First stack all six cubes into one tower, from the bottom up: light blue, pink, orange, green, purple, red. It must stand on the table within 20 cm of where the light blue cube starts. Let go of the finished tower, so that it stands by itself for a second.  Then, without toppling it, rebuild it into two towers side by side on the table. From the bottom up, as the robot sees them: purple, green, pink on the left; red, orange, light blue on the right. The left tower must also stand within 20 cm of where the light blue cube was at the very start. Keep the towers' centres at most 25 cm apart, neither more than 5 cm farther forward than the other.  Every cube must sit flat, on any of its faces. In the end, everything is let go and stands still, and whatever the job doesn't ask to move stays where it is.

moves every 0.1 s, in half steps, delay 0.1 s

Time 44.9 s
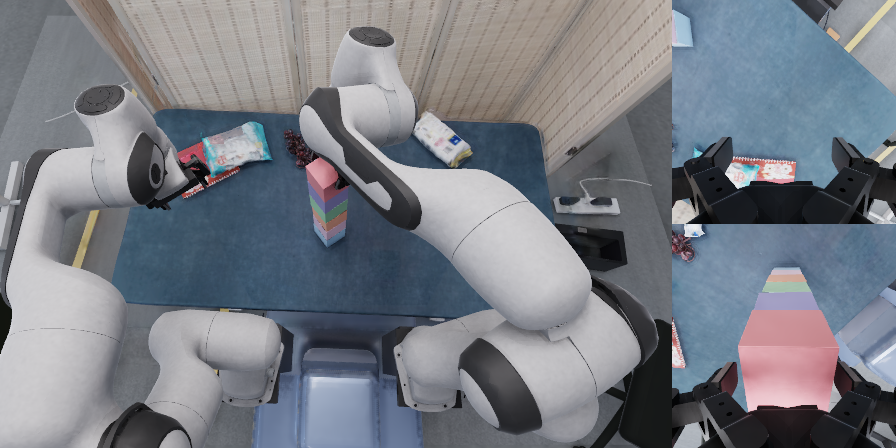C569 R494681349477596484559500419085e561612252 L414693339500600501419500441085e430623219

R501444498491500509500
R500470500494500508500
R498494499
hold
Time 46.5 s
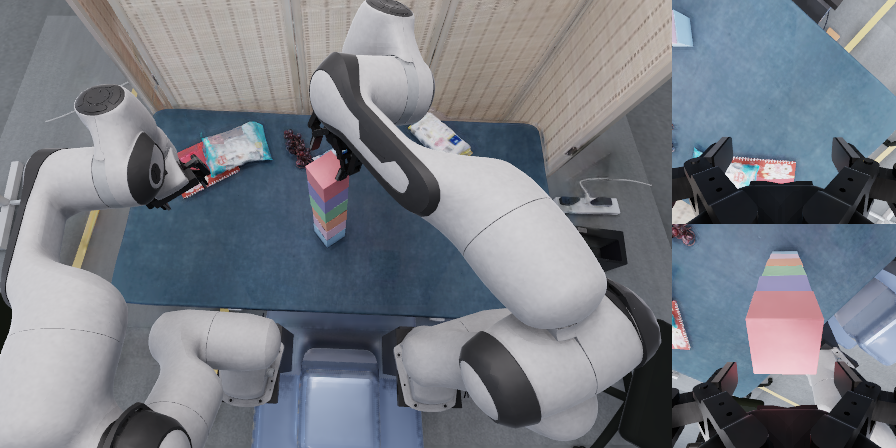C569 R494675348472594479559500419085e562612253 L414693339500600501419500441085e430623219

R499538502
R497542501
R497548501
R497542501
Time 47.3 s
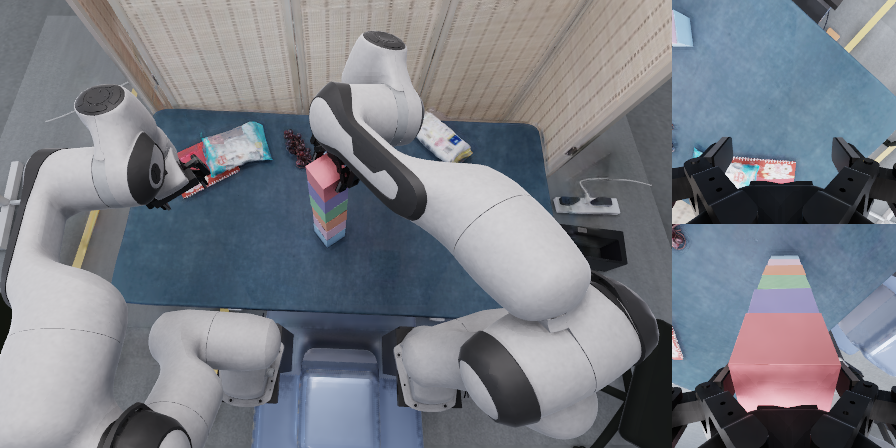C569 R494687348472594479559500419073e562612253 L414693339500600501419500441085e430623219

R499498502500500500460
R500484504500500500460
R504468506500500500460
R519462525500502500460
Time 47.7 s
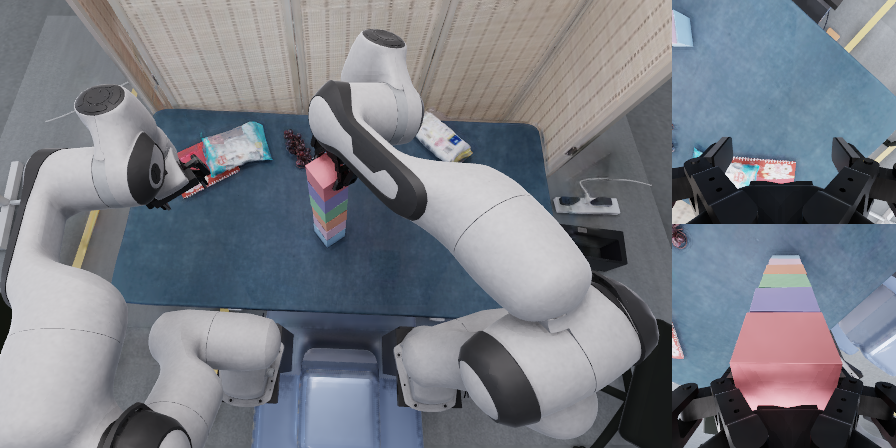C569 R494684349472594480559500419066e562612254 L414693339500600501419500441085e430623219

R533466541
R542488555
R539502556
R539516556
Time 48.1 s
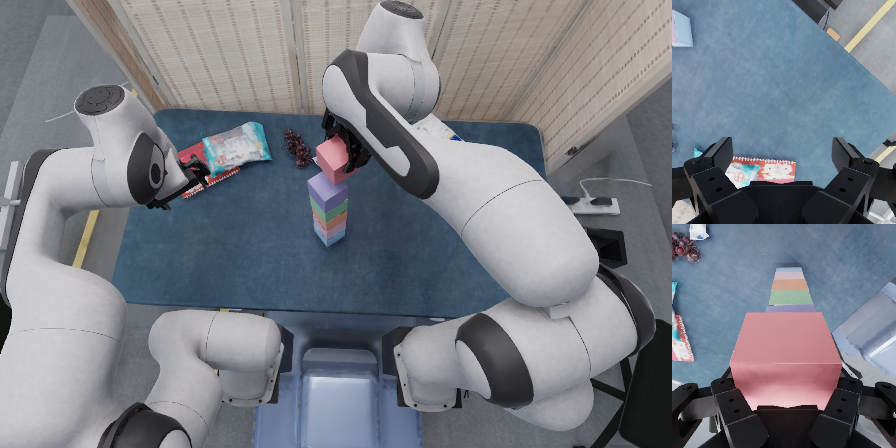C569 R502680359472594480558500419066e561612259 L414693339500600501419500441085e430623219

R540518554
R535528549
R533538546
R527550540
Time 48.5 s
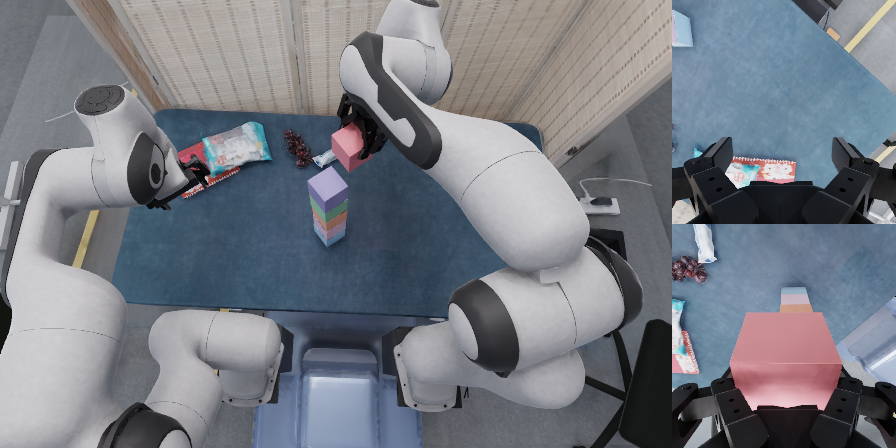C569 R510686369472594479559500419066e560612267 L414693339500600501419500441085e430623219

R523556534
R518562527
R514564521
R511566514
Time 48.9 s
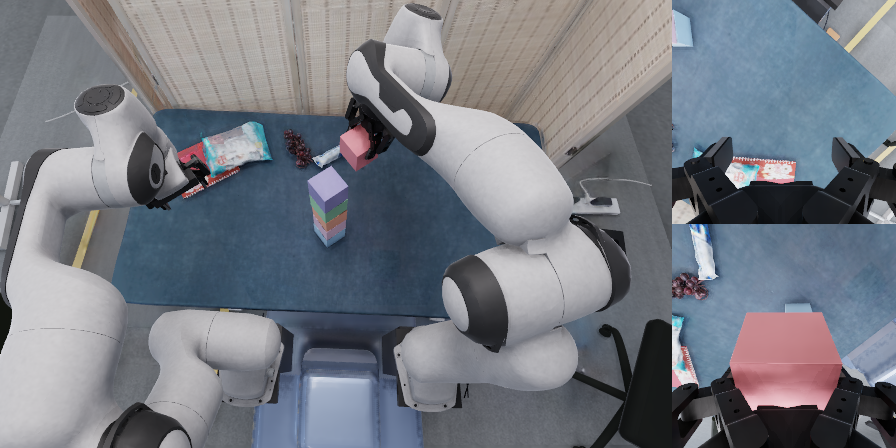C569 R514699375472594479559500419066e560613274 L414693339500600501419500441085e430623219

R507568513
R504570509
R503570508
R501568503
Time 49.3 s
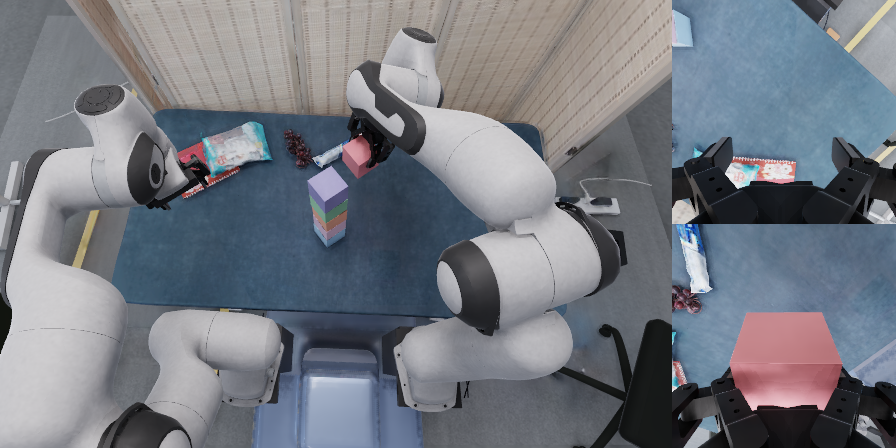C569 R516713376472594479559499419066e559615279 L414693339500600501419500441085e430623219

R499568502
R497570501
R496570503
R498570504
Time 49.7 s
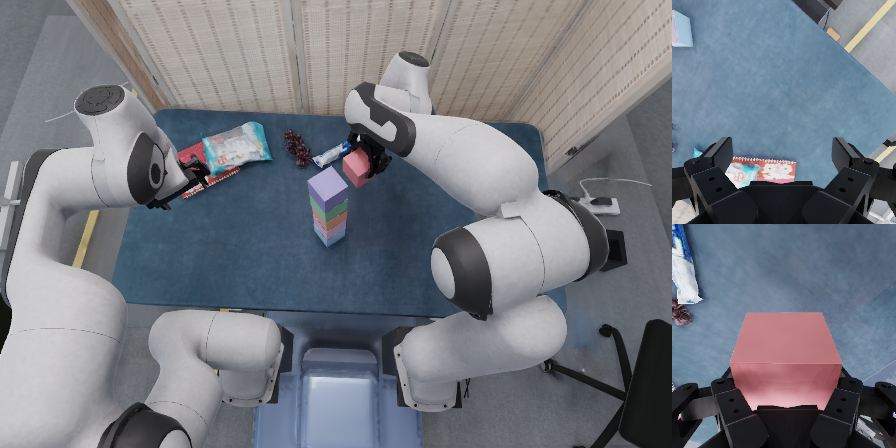C569 R516728376472594479559499419066e558616284 L414693339500600500419500441085e430623219

R498568504
R497568501
R497568501
R497562501
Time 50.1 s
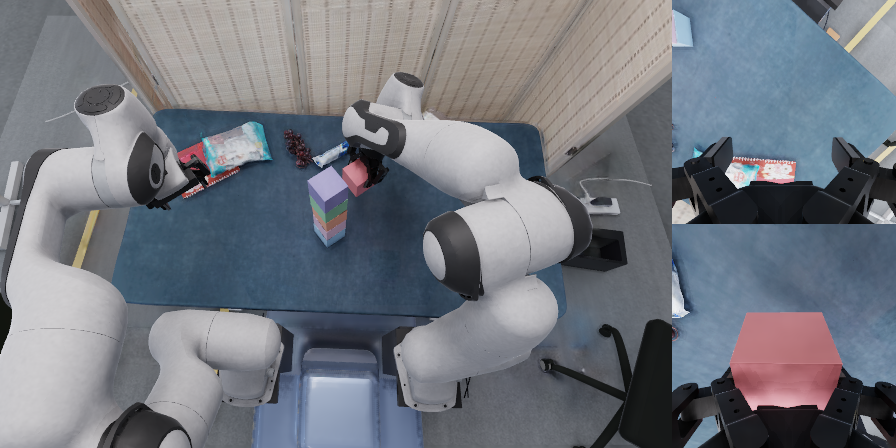C569 R516742376472594479559499419066e556619291 L414693339500600500419500441085e430623219

R498556504
R498548504
R499546502
R497542501
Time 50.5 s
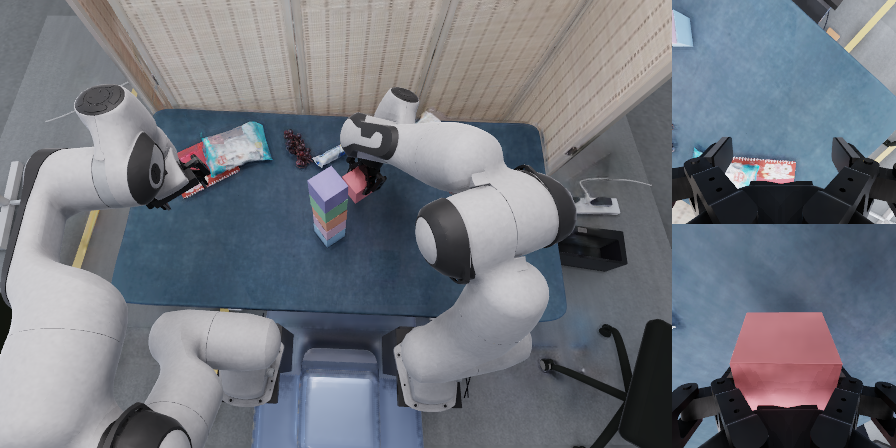C569 R516753377472594479559499419066e555622297 L414693339500600500419500441085e430623219

R497538501
R497532501
R499530502
R499528502
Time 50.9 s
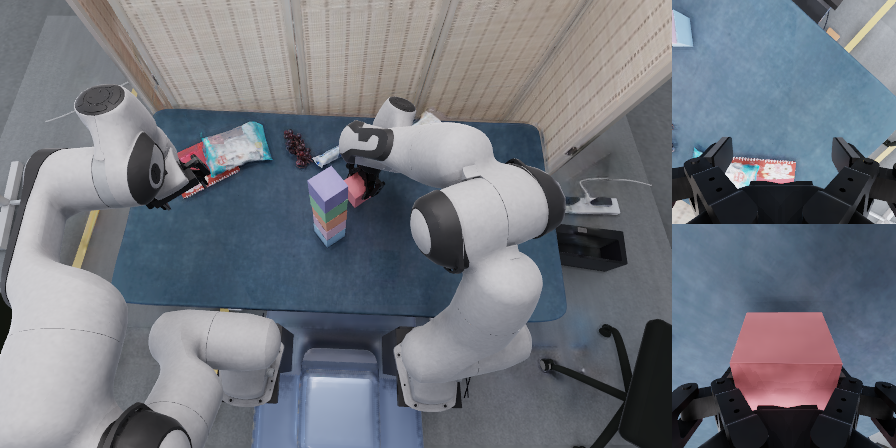C569 R516760376472594479559499419066e554625301 L414693339500600500419500441085e430623219

R499526502
R499514502
R498510504
R498512504
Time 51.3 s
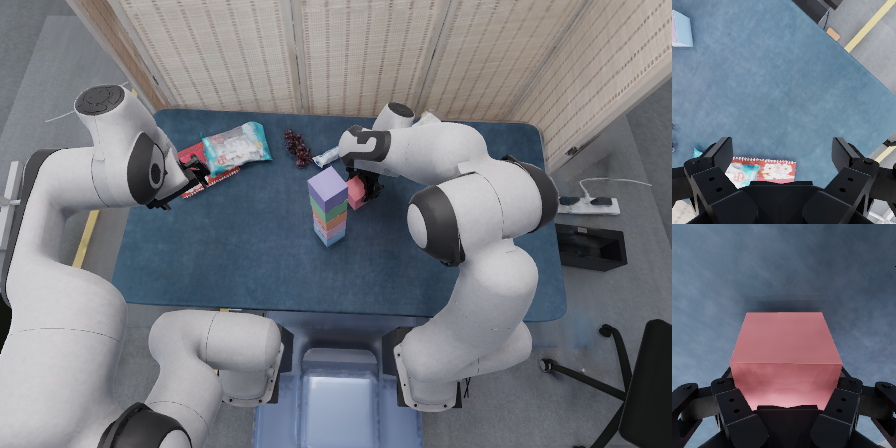C569 R516764376472594479559500419066e553627303 L414693339500600500419500441085e430623219

R499514502
R499514502
R497512501
R497510501
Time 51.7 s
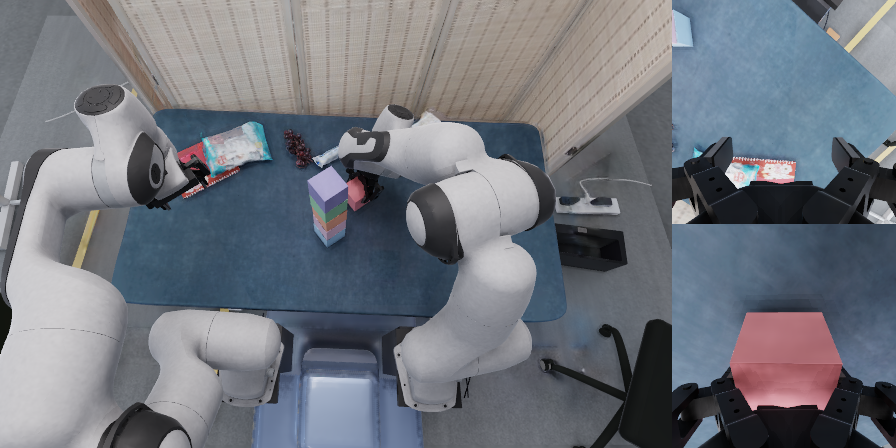C569 R516766376472594479559500419066e553627304 L414693339500600500419500441085e430623219

R499512502
R498510504
R498508504
R498504504
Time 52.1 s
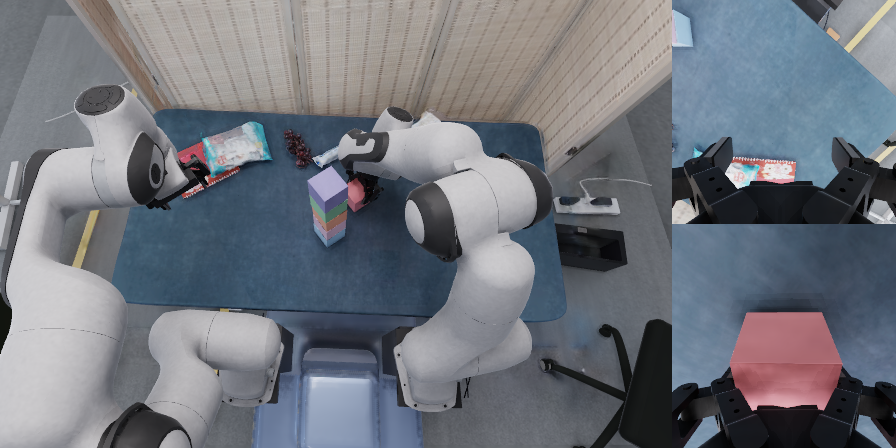C569 R516768376472594479559500419066e553628305 L414693339500600500419500441085e430623219

hold
hold
hold
hold
R498512499
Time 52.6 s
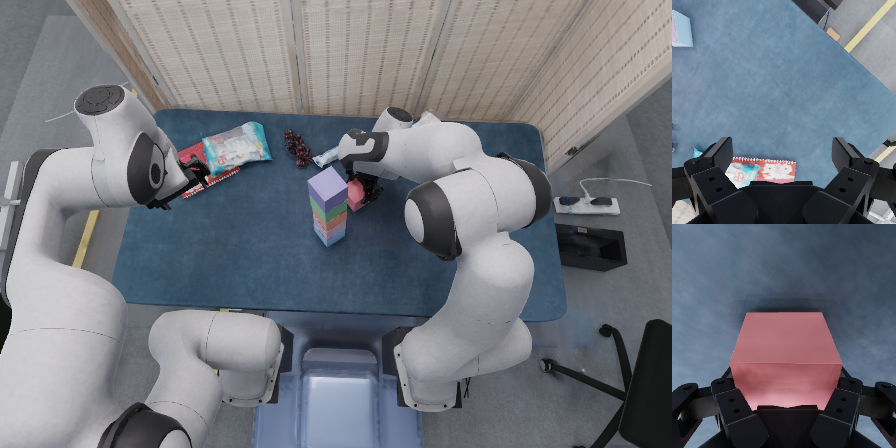C569 R516768377472594480559500419066e553629306 L414693339500600500419500441085e430623219

R498522499499500502490
R500524500
R501518503
R499506502500500500519
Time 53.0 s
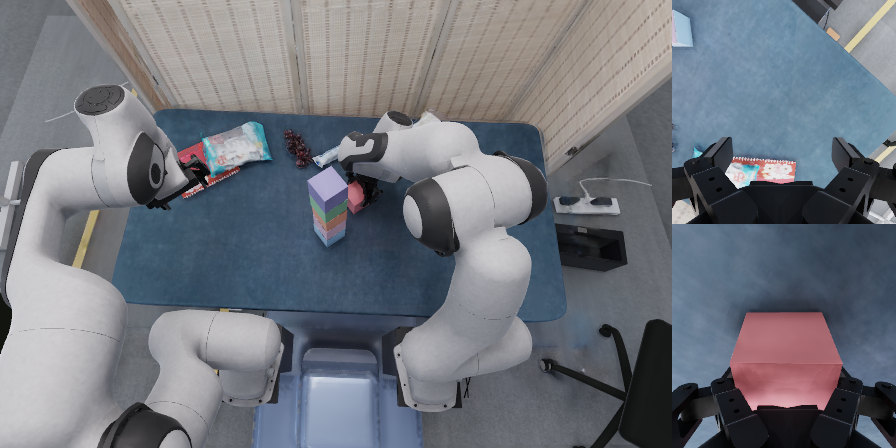C569 R516772376471594479559500419066e553630308 L414693339500600500419500441085e430623219

R497504501500500500519
R499502502500500500519
R499498502500500500513
R499480502500500500505
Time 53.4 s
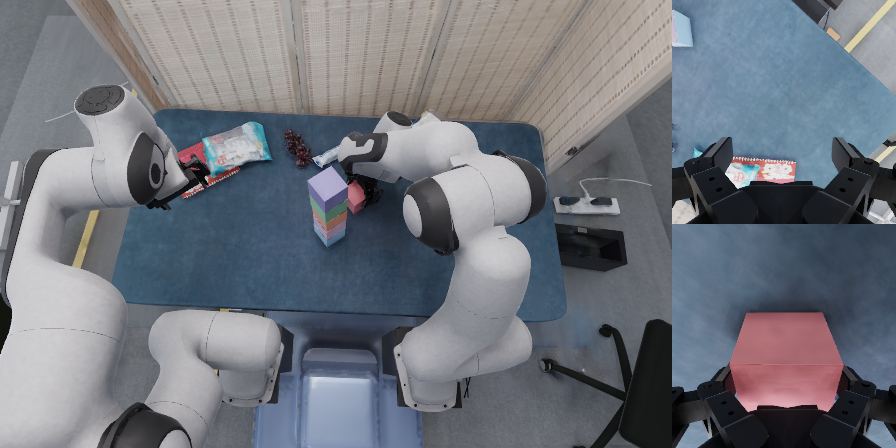C569 R516773376471593479559500419085e553630307 L414693339500600500419500441085e430623219

R500464500
R501434498
R504416496
R502398492
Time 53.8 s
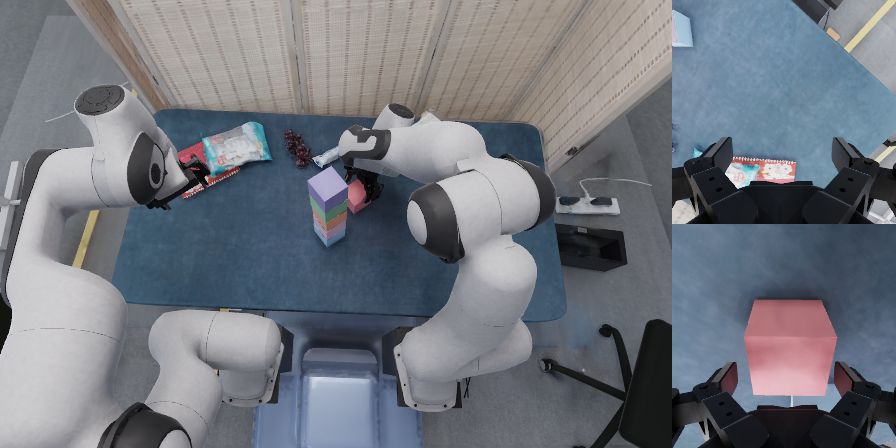C569 R515760377471593479559500419085e554625301 L414693339500600500419500441085e430623219

R500390491500500496500
R498388490
R496388489
R494390486501500498500
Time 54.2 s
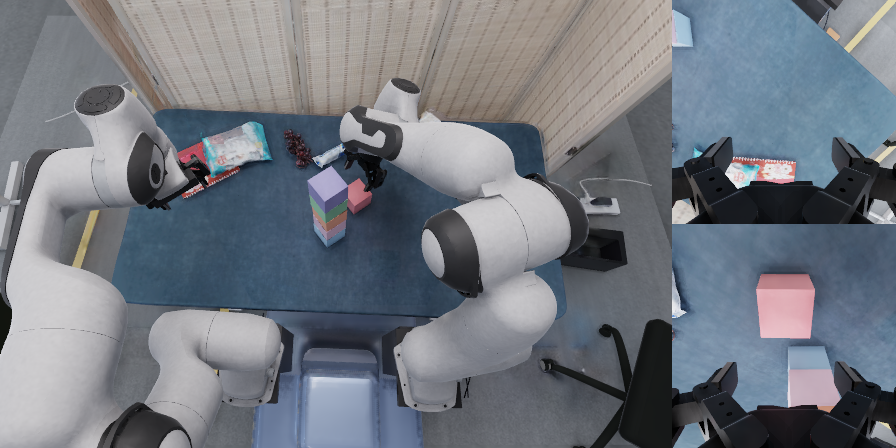C569 R514736375472594480559500419085e557618287 L414693339500600500419500441085e430623219

R492392485
R487392478502500496500
R481392475
R477396466500500496500
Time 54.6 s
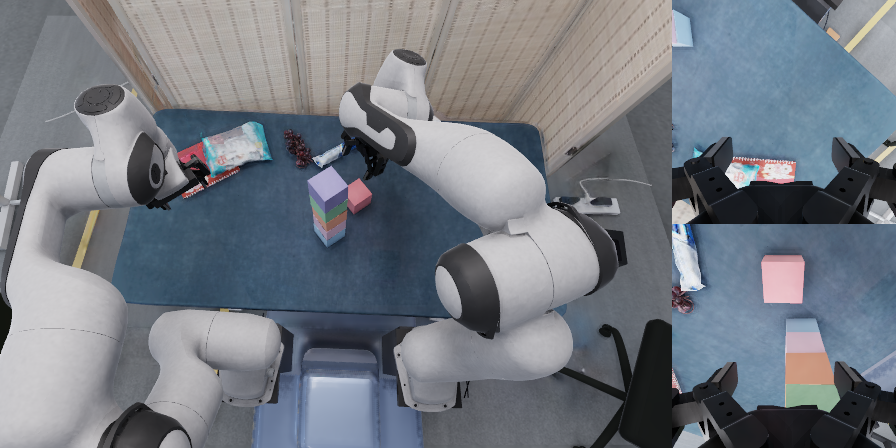C569 R511712371473594481559501419085e559614274 L414693339500600500419500441085e430623219

R473400461
R463410450500500496500
R457418440
R465452451502502496500
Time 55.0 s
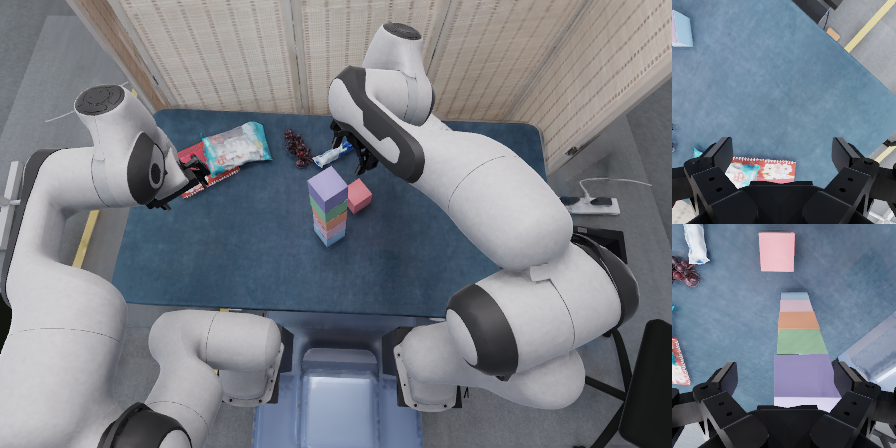C569 R503692361475595481560500420085e560612263 L414693339500600500419500441085e430623219

R477476466
R485496477501500498500
R480492477
R480490474502500496500
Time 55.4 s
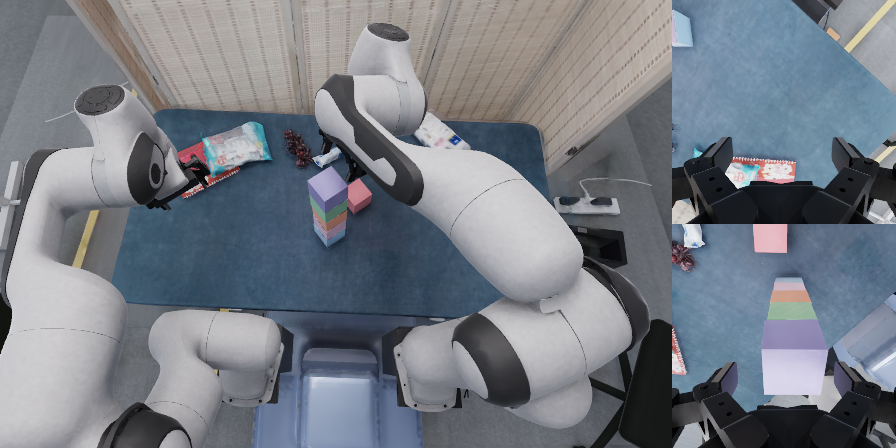C569 R499689355476596482560500420085e560611257 L414693339500600500419500441085e430623219

R483496476
R488504480502502496500
R491508487
R496506491
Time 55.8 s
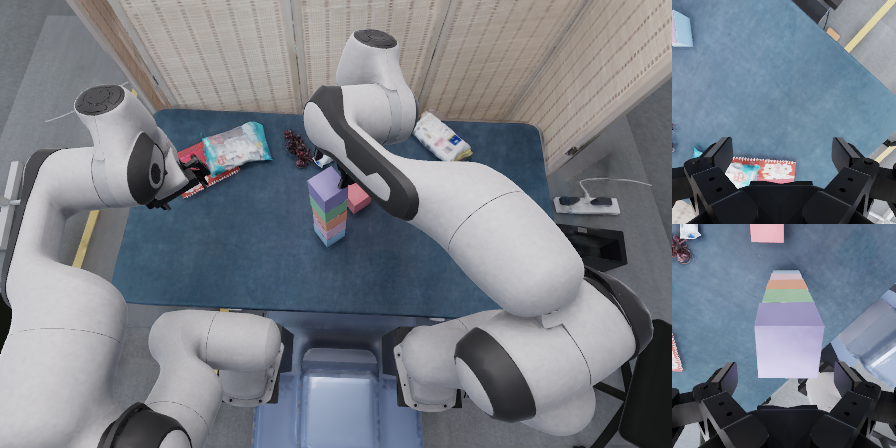C569 R495688351478596483559499420085e561612254 L414693339500600500419500441085e430623219

R496508494
R497510496
R496512494
R497512496
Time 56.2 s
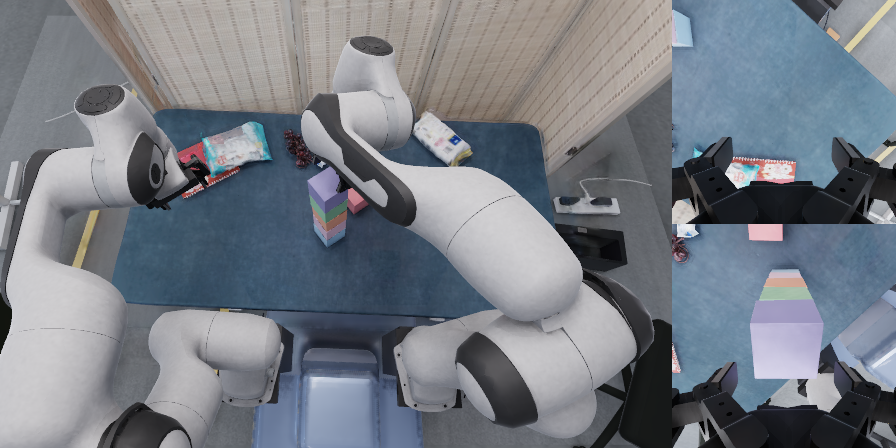C569 R495690350478596483559499420085e561612253 L414693339500600500419500441085e430623219

R497512496
R498512499
R498506499
hold
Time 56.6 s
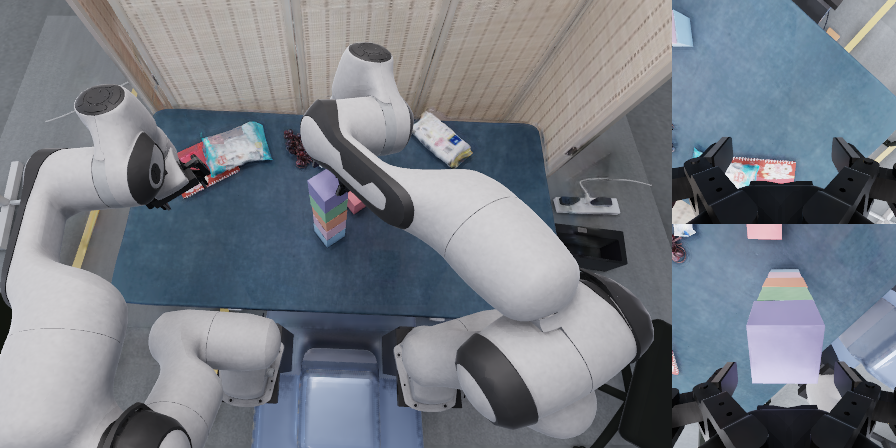C569 R495692349478596483559499419085e561612253 L414693339500600500419500441085e430623219

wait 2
R500520500503500499500
R500538500
R501554498
R500554500
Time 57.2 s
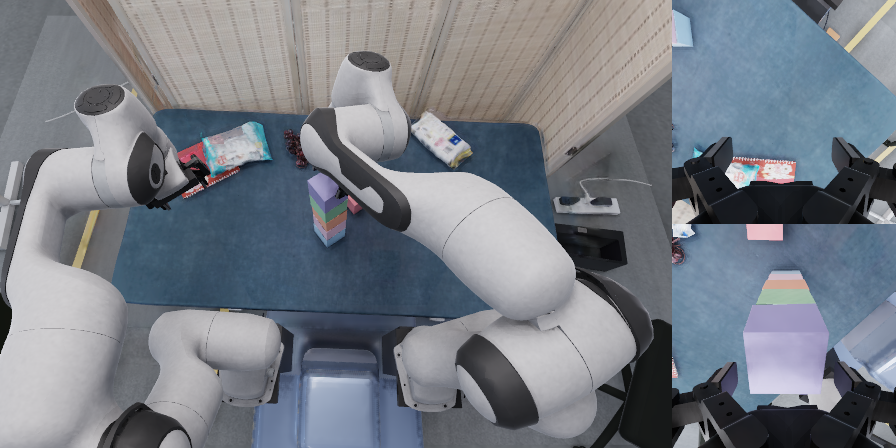C569 R495699349479596484559500419085e560612254 L414693339500600500419500441085e430623219

R499538502
R499526502
R499508502500502500460
R498502499500502500460
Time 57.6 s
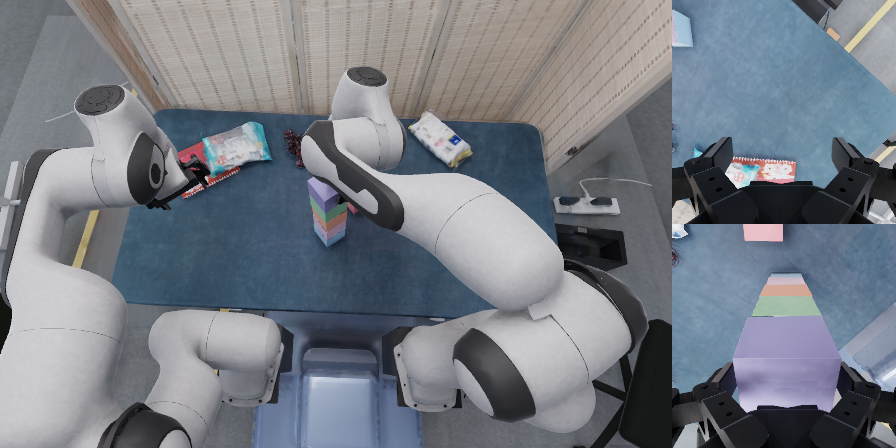C569 R495704349479596484559500419082e560612255 L414693339500600500419500441085e430623219

R498498499500500500460
R500498500500500500460
R498482504500498500460
R498468508500496500460
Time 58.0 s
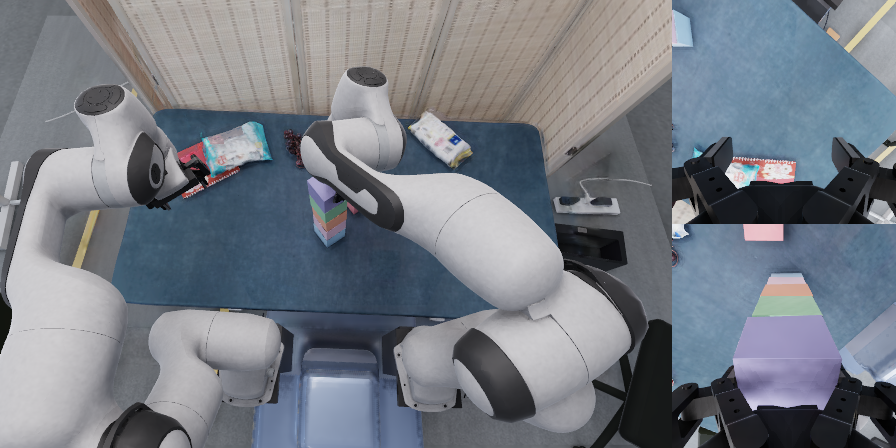C569 R494703349478596485559500419065e559612256 L414693339500600500419500441085e430623219

R492462529500486500460
R488472550498478499460
R479490568498476499490
R478498570499476497490
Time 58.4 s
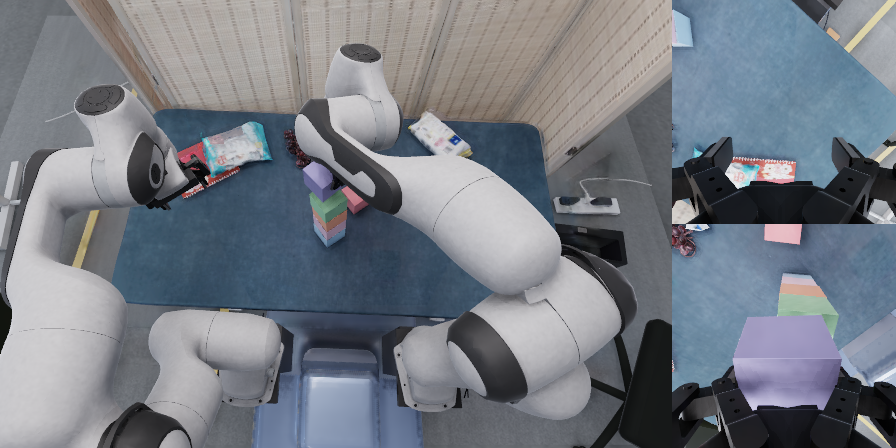C569 R491698358480596482570501428065e557612264 L414693339500600500419500441085e430623219

R478504565499476497490
R478510561498474499490
R478526561498474499490
R482534558499476497490
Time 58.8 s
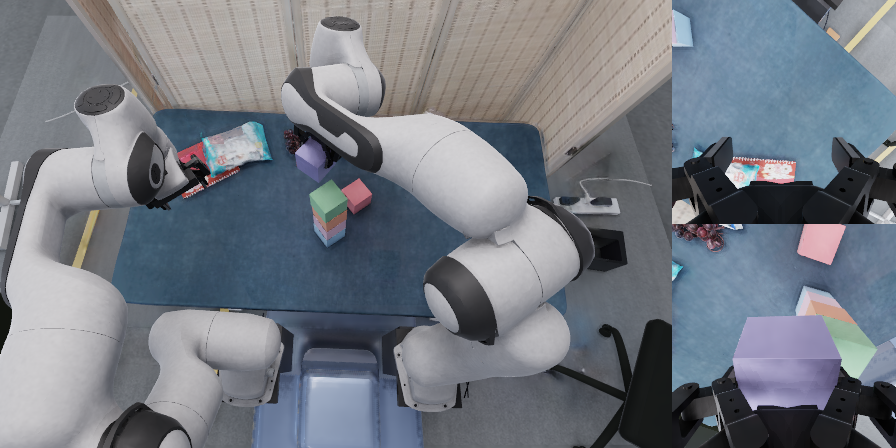C569 R486701371484596478582501443065e552616281 L414693339500600500419500441085e430623219

R485544548501476498490
R486550540500476500490
R492560529500476500490
R492562525501474498490
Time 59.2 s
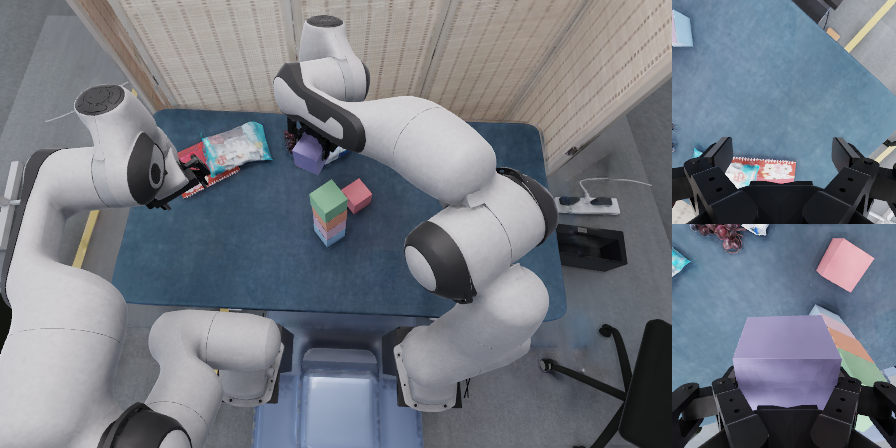C569 R483711380488596475591501459065e548622293 L414693339500600500419500441085e430623219

R495564518501474498490
R496564512501476498490
R500568509500476500490
R500570504500476500490
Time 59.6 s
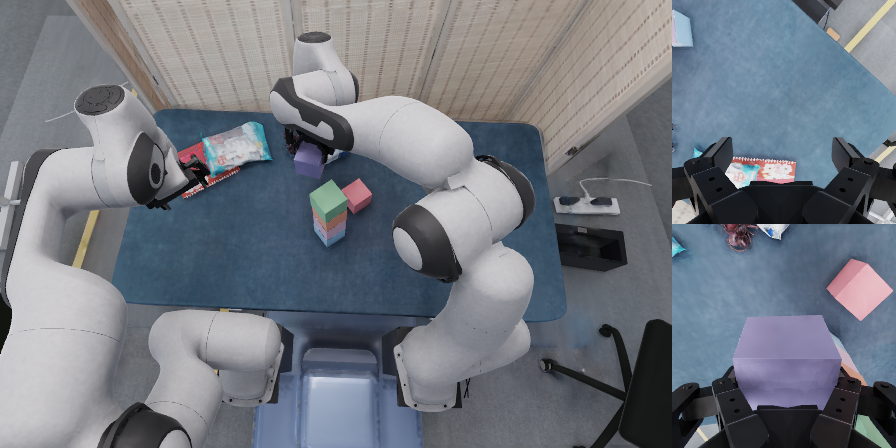C569 R482726382494596474597500477064e546627301 L414693339500600500419500441085e430623219

R501568503501476498490
R502568501503476499490
R502566501500476500490
R504566502500476500490
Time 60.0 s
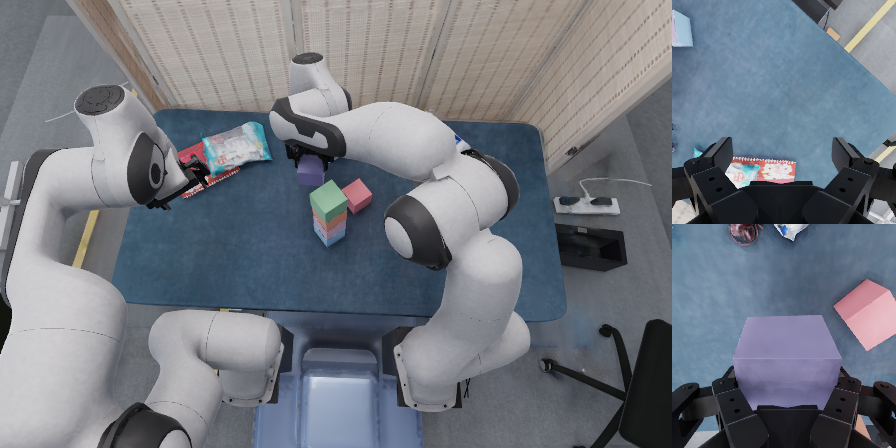C569 R482740382498596473600500495064e543631306 L414693339500600500419500441085e430623219

R502558505501474498490
R500552504503474499490
R499546502500476500490
R501544503500476500490
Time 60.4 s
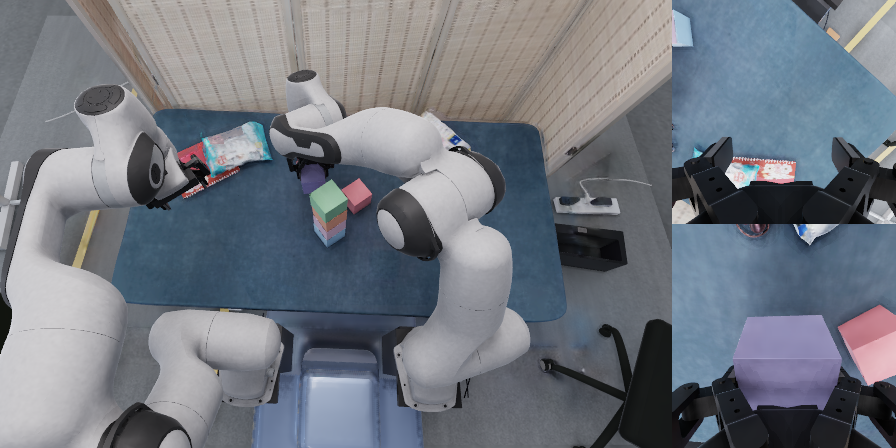C569 R483752382504596474599500514064e541636311 L414693339500600500419500441085e430623219

R503538504500476500490
R500534504501476498490
R501530503501476498490
R501530503500476500490
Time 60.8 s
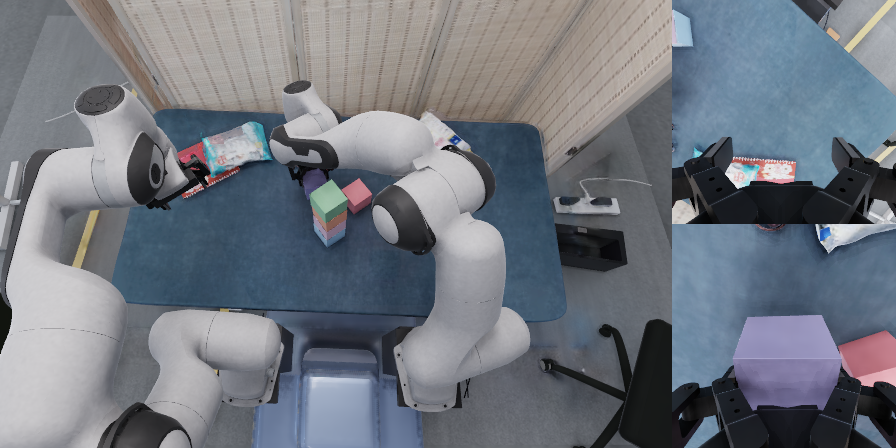C569 R483759382509596475595500532064e540639314 L414693339500600500419500441085e430623219

R501526503500474500490
R503522504500474500490
R498512504500486500490
R501512503500490500490
